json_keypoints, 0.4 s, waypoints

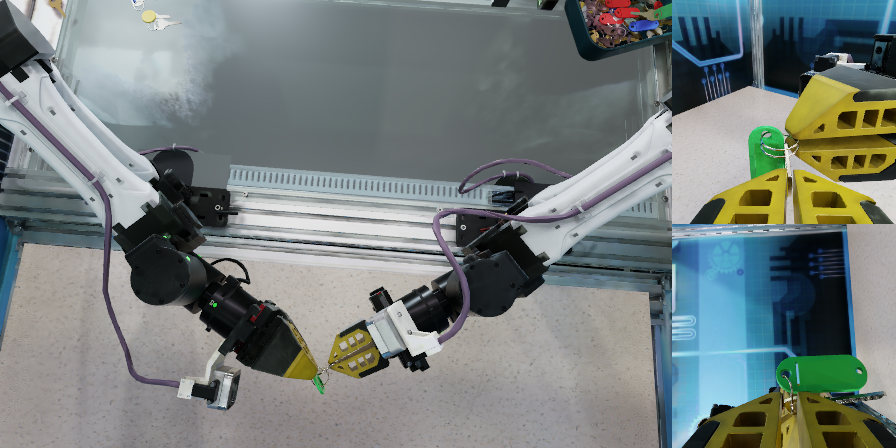R 230 -23 237, 51 86 0, -3 1 -100, 5. L 222 10 225, 54 -84 -2, -84 -54 2, 2. Camera 168 4 752, -20 -2 -98, -8 100 0
{"right": {"points": [169.1, -126.2, 237.4, 230.7, -23.1, 249.5, 229.8, -22.8, 224.2]}, "left": {"points": [156.6, 110.8, 227.6, 212.3, 3.9, 225.2, 230.8, 15.8, 224.8]}}

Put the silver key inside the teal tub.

{"right": {"points": [172.7, -137.6, 239.7, 212.8, -24.6, 250.6, 212.2, -24.2, 230.6]}, "left": {"points": [164.7, 122.5, 229.9, 200.5, 7.6, 228.9, 219.0, 15.1, 228.7]}}
